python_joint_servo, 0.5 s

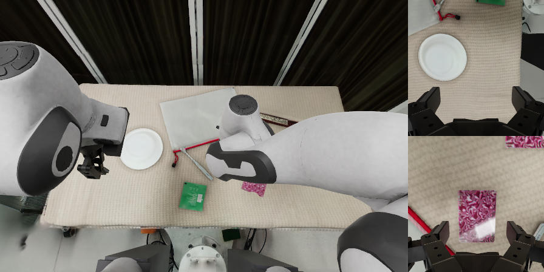R joints 5 16 16 -140 -9 154 92, 441 -67 51, -3 0 -100, -95 32 3, 70. L joints 1 -42 -1 -154 1 112 45, 328 253 312, 1 2 -100, -100 1 -1, 85. Camera 164 26 835, 39 -1 -92, 5 -100 3
right.servo_j([0.082, 0.280, 0.285, -2.452, -0.150, 2.695, 1.599])
right.gripper.move(0.070)
left.servo_j([0.011, -0.727, -0.014, -2.681, 0.012, 1.961, 0.789])
left.gripper.move(0.085)

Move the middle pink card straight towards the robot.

right.servo_j([0.113, 0.359, 0.248, -2.436, -0.201, 2.754, 1.640])
